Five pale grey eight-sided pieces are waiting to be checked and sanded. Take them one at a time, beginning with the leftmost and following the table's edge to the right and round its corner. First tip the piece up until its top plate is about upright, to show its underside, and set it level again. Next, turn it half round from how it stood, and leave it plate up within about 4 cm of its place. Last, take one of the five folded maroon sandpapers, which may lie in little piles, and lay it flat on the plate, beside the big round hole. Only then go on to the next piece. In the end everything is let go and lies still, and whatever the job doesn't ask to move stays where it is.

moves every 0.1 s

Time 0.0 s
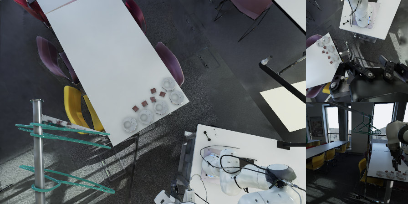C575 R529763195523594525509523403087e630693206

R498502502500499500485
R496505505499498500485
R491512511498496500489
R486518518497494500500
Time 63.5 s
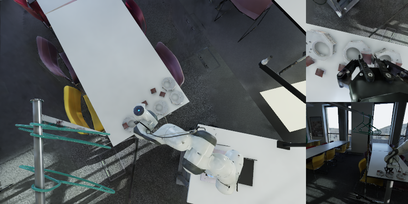C575 R474851305501600500427501432034e552720245

R500501500500500500534
R500501500500500500534
R500501500500500500534
R500500500500500500526
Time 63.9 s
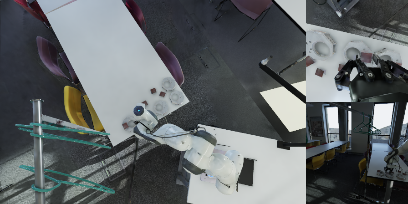C575 R474851305501600500427501432055e552720245

R500495500500500500517
R500491500500500500507
R503484503500496500500
R506477507500492500500
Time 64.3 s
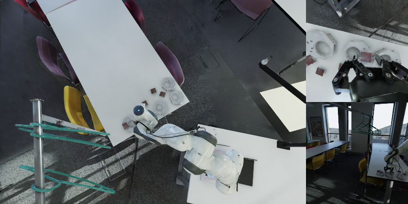C575 R474849306501600500428501430068e553719245

R517479519500479500500
R528484530500468500500
R541491543499454500483
R549496551498445501483
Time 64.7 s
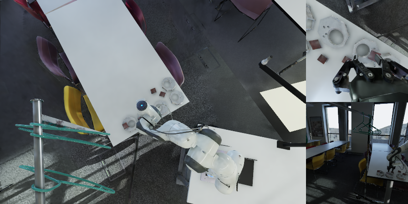C575 R482845316502600502456503410059e557717248

R550497552498440501486
R548497551498439501500
R540498544498445502500
R533500537498450502500
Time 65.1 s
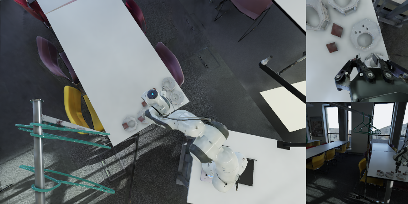C575 R498845332502600501514501401050e565717257

R523504528499460502500
R516507523499467502500
R507509515499478502500
R501511510499485502500
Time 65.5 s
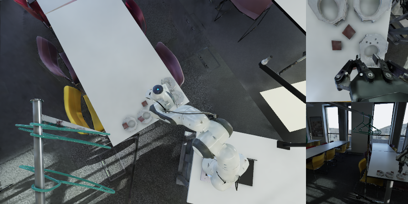C575 R506846338502600501544500410050e569717262

R496509507500492502500
R493506506500496502500
R491503506500498502500
R491502507
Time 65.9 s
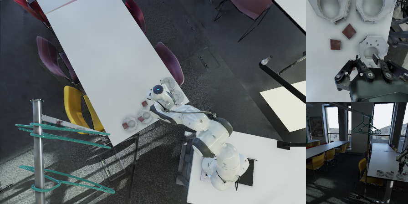C575 R506848338503600500549499413050e569718262

R492502508
R492502508
R493502507
R495502505
